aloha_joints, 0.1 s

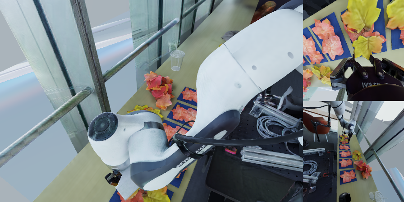R joints 46 59 -10 -77 -1 131 58, 565 417 45, 3 -16 -99, 29 95 -15, 57. Camera 345 637 682, 37 -64 -68, -87 -50 0
[0.810, 1.025, -0.180, -1.343, -0.010, 2.287, 1.007, 0.64]

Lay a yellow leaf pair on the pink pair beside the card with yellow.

[0.811, 1.069, -0.180, -1.294, -0.013, 2.288, 1.010, 0.90]
